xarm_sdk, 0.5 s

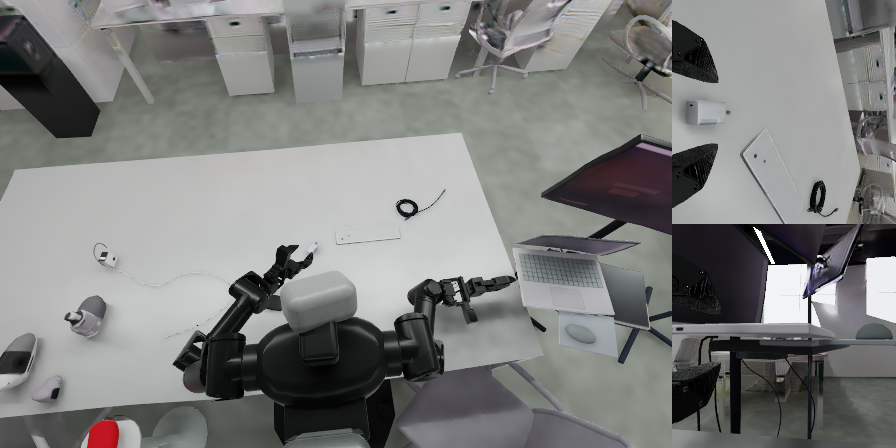R 257 -720 155, 5 -100 0, 1 0 -100, 49. L 493 61 108, 71 -49 -50, -57 -82 0, 62. Camera -107 -37 1415, 48 -3 -88, -9 -100 -2
right.set_servo_cartesian([257.1, -720.2, 155.3, -89.9, 0.3, -177.2])
right.set_gripper_position(452)
left.set_servo_cartesian([492.6, 60.7, 108.2, -179.6, -60.1, -35.2])
left.set_gripper_position(566)

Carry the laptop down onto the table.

right.set_servo_cartesian([259.6, -737.2, 156.6, -89.7, 0.4, -176.9])
right.set_gripper_position(459)
left.set_servo_cartesian([492.6, 60.6, 108.2, -179.5, -60.1, -35.3])
left.set_gripper_position(574)
